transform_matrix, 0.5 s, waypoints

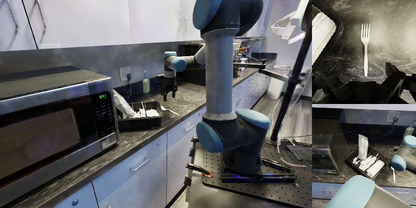R 398 -356 104, -1 0 -100, -44 -90 0, 85. Camera 192 589 493, 28 -87 -41, -95 -30 -2
matrix: 0.897 -0.441 -0.006 0.398 -0.441 -0.897 0.002 -0.356 -0.007 0.001 -1.000 0.104; gripper: 0.085

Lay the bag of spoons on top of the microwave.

matrix: 0.865 -0.464 0.192 0.532 -0.361 -0.841 -0.403 -0.230 0.348 0.280 -0.895 0.132
